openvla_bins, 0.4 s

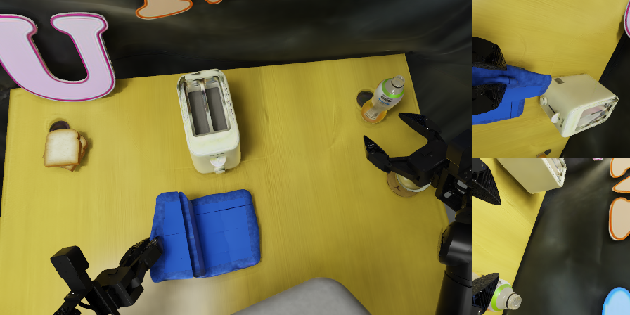R 314 -74 841, -47 -62 63, 85 -51 13, 92. L -182 183 840, 32 -46 83, 86 -22 -46, 17. Camera 1018, 0 -29 -96

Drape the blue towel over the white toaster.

62 140 148 118 104 142 255 128 128 128 128 128 128 0
